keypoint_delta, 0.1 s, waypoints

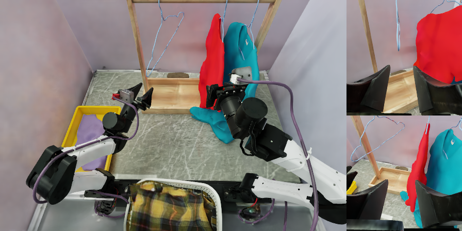R 136 460 426, -20 -6 98, 98 0 20, 60. L -127 572 526, 42 -43 80, 89 2 -45, 48. Camera 884, -2 83 56, 100 2 0

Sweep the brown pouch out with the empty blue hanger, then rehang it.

R501500500495499498503499500 L514490534488480494496483489
